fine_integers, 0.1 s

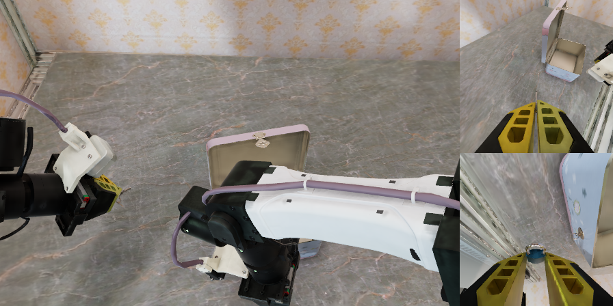R 134 -70 72, -2 -27 -96, 98 -21 4, 23. L 231 193 170, 50 -60 -62, -77 -64 0, 0. Camera -98 -19 697, 62 6 -78, 7 -100 -2
13447,-7033,7189,22851,18319,-2790,2300,23122,19276,17035,23008,-10744,11037,45

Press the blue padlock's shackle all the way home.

12819,-8135,6561,19692,20408,-3468,0,23107,19274,17024,23014,-10744,11026,0
